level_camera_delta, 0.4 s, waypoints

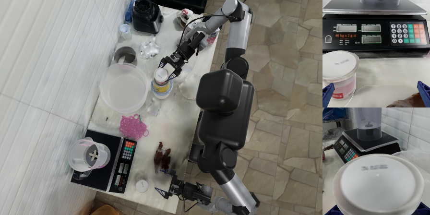R -7 1176 461, -69 21 -69, -71 0 71, 68. L -25 1350 -117, -93 19 32, 31 -7 95, 103. Camera 1460, -1 97 23, 100 1 0

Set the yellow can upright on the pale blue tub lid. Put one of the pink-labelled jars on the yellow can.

R500500500500500500459 L479542440492495500501
